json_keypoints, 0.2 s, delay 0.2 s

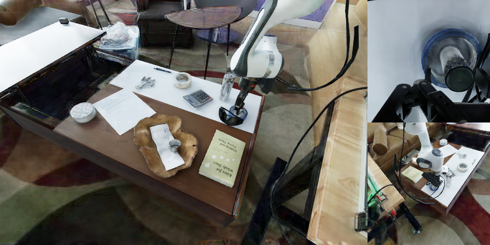R 460 -197 56, -2 11 -99, -7 99 11, 62. Camera 323 501 688, 36 -53 -77, -81 -59 3
{"arm": {"points": [462.2, -210.1, 174.8, 463.2, -237.7, 51.0, 457.1, -156.0, 60.1]}}

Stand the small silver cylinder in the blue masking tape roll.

{"arm": {"points": [460.4, -219.4, 263.7, 460.3, -258.8, 138.2, 452.6, -151.8, 151.1]}}
